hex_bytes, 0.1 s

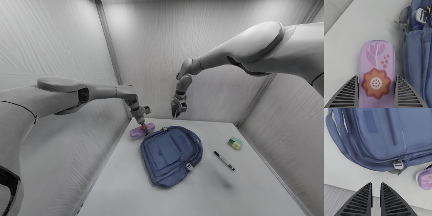R 108 472 588, -5 98 21, -98 -1 -21, 18. L -154 592 571, 14 98 14, 53 5 -85, 84. Base. Camera 675, 0 55 83, 100 0 0

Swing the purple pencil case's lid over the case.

800800800800800800D9E8408967007DC8028B85AE800800800
